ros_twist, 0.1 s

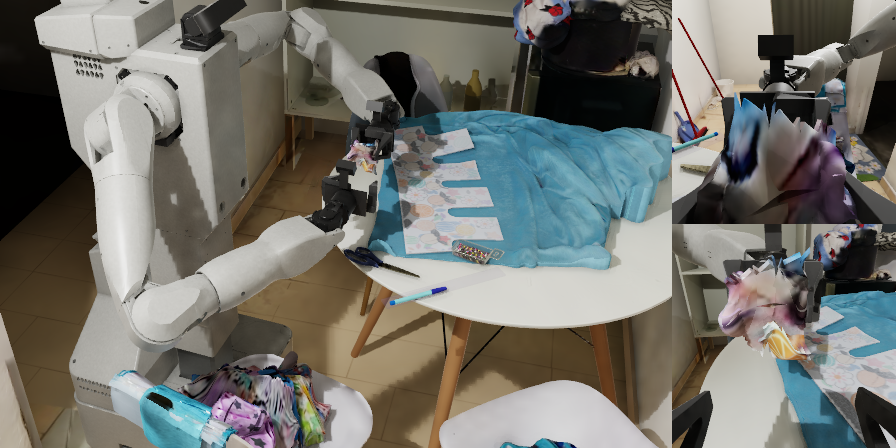R 427 97 149, 0 100 0, 100 0 -2, 88. L 419 173 185, 1 -100 -2, -100 -1 1, 59. Camera 931 -1452 1140, -28 78 -56, 94 34 0

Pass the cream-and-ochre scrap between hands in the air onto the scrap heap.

right_twist: {linear: {x: 0.000, y: 0.053, z: -0.004}, angular: {x: 0.00, y: 0.00, z: 0.00}}
right_gripper: {position: 0.090}
left_twist: {linear: {x: 0.000, y: 0.000, z: 0.000}, angular: {x: 0.00, y: 0.00, z: 0.00}}
left_gripper: {position: 0.055}
